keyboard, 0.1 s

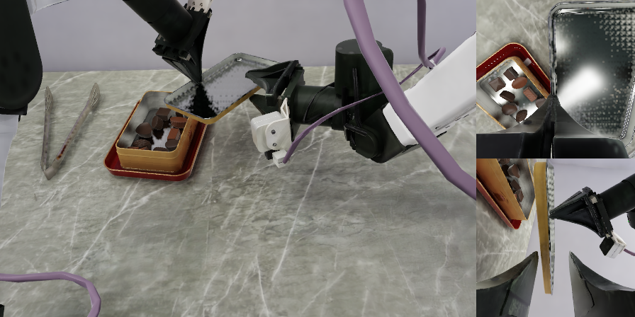R 17 352 543, -92 15 37, -14 -99 4, 41. L -79 366 620, 47 81 34, 73 -15 -67, 2. Camera 516, -1 68 73, 100 2 0

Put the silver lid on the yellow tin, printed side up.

R> a2 f1 w1 x1 L> x2
